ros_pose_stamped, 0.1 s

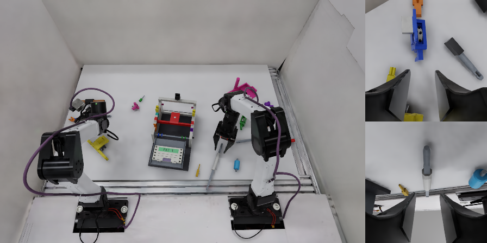R 241 -188 54, -32 13 -94, -38 -93 0, 35. L 362 412 56, 45 68 -58, 84 -54 2, 39. Camera -170 -14 946, 53 -1 -85, -1 -100 0
right_pose: {position: {x: 0.2409, y: -0.1878, z: 0.0535}, orientation: {x: -0.966, y: 0.190, z: 0.171, w: 0.034}}
right_gripper: {position: 0.0346}
left_pose: {position: {x: 0.3623, y: 0.4117, z: 0.0562}, orientation: {x: -0.779, y: -0.431, z: -0.403, w: 0.212}}
left_gripper: {position: 0.0387}

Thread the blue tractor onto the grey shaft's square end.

right_pose: {position: {x: 0.2409, y: -0.1878, z: 0.0533}, orientation: {x: -0.966, y: 0.190, z: 0.172, w: 0.034}}
right_gripper: {position: 0.0353}
left_pose: {position: {x: 0.3635, y: 0.4199, z: 0.0480}, orientation: {x: -0.776, y: -0.428, z: -0.404, w: 0.226}}
left_gripper: {position: 0.0390}
